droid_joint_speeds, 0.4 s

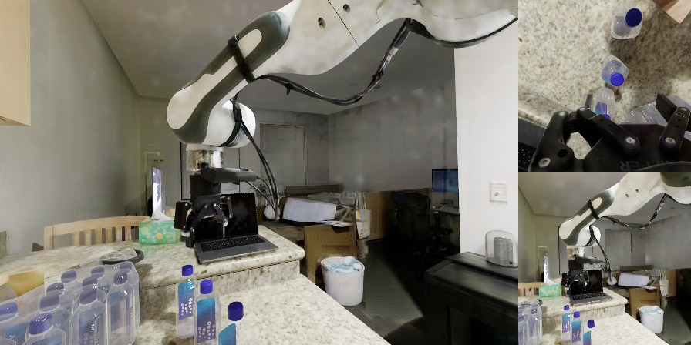R joints 11 2 -5 -115 1 117 -2, 560 59 274, 0 0 -100, -14 99 0, 89. Camera 111 324 434, 71 -70 1, -70 -71 -2

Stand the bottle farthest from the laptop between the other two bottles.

[0.00, 0.00, 0.00, 0.00, 0.00, 0.00, 0.00, 0.00]
